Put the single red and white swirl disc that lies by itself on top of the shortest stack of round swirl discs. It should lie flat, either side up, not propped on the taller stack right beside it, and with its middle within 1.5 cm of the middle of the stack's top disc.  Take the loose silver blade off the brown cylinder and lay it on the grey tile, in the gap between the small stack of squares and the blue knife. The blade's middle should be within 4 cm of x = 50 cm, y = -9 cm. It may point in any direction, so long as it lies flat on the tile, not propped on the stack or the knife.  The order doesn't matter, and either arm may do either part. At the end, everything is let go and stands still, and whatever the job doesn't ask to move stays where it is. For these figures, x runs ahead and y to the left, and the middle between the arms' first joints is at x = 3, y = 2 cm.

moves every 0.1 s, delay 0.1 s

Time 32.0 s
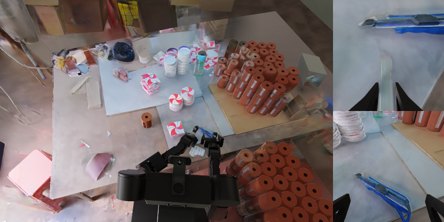C557 R583817411506537593600500494099e587814290 L556837412540576551581498441041e470805348

L500500500500500500509
L500500500
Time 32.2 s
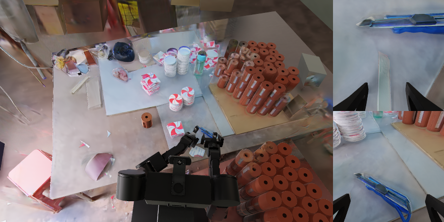C557 R583817411506537593600500494099e587814290 L556837412540576551580498441049e470805348

L499499502
L498499503
L494490504
L490482505
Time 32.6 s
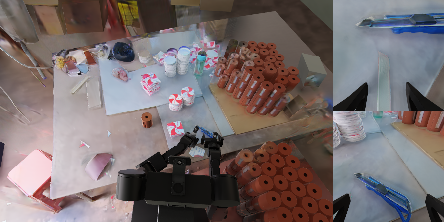C557 R583817411506537593600500494099e587814290 L556837412539577550580498440049e470805348

L484464503
L478450502504499498500
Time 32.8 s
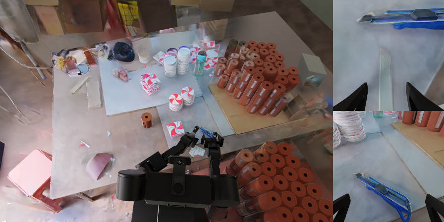C557 R583817411506537593600500494099e587814290 L552836410537580547581498441049e468804349

L483440495506500496500
L488440487506500496500
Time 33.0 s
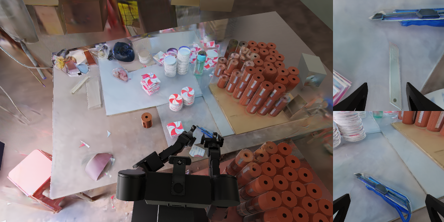C557 R583817411506537593600500494099e587814290 L548828409537580547581498441049e464804349

L495457493506501496500
L501475498505501496500
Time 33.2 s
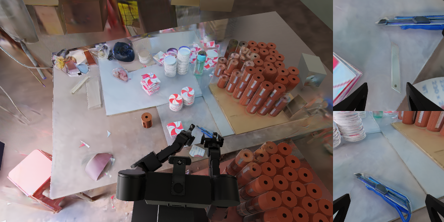C557 R583817411506537593600500494099e587814290 L546820407539578550581498441049e462804349

L499489502503500499500
L499491502
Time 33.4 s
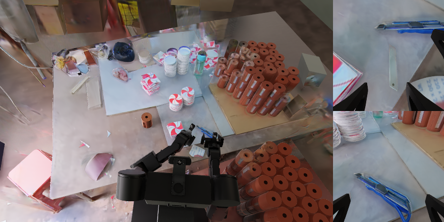C557 R583817411506537593600500494099e587814290 L546819407539578550581498441049e462804349

L499491503
L499491503
L499492501
L499494501
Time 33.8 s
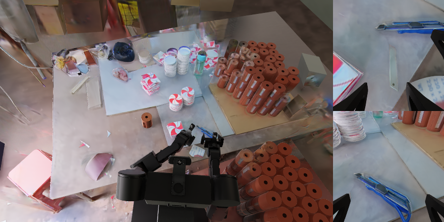C557 R583817411506537593600500494099e587814290 L546819407539577550580498441049e461804349

L499496502
L500498502
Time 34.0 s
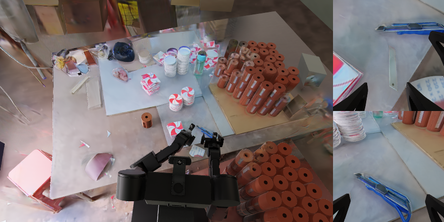C557 R583817411506537593600500494099e587814290 L546818407540577550580498441049e461804349

L499498502
L499498501
L500498501
hold
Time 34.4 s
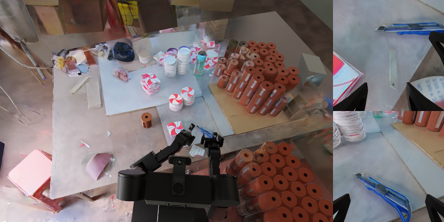C557 R583817411506537593600500494099e587814290 L546818407540577551580498441049e461804349

hold
hold
